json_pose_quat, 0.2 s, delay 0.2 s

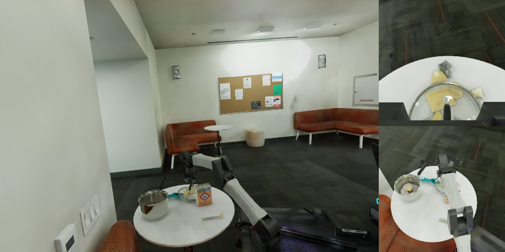R 421 -457 100, 16 -70 -70, -98 -6 -17, 34. Camera 138 696 646, 21 -97 -14, -98 -20 -9
{"arm": {"position": [0.421, -0.457, 0.100], "rotation": [0.204, 0.647, -0.656, 0.332], "gripper": 0.034}}

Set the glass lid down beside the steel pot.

{"arm": {"position": [0.420, -0.455, 0.078], "rotation": [0.194, 0.655, -0.658, 0.318]}}
